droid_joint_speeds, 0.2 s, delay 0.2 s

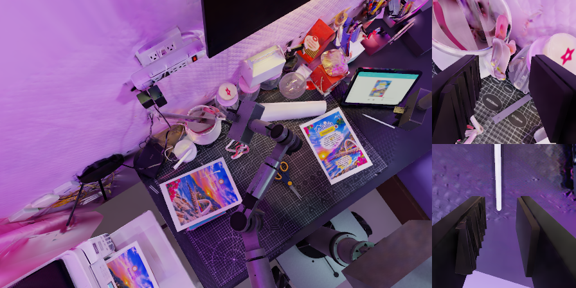R joints 113 -30 -98 -108 78 108 13, 248 -487 68, -14 -8 -99, 52 -86 0, 25. L joints 4 93 -40 -49 -24 90 -98, 643 139 197, 59 15 -79, 52 -82 23, 38. Camera 423 332 1151, 16 -10 -98, -56 -83 -1

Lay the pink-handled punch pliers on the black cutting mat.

[0.00, 0.00, 0.00, 0.00, 0.00, 0.00, 0.00, 0.66, 0.01, 0.04, 0.03, 0.24, 0.00, -0.21, 0.04, 0.48]
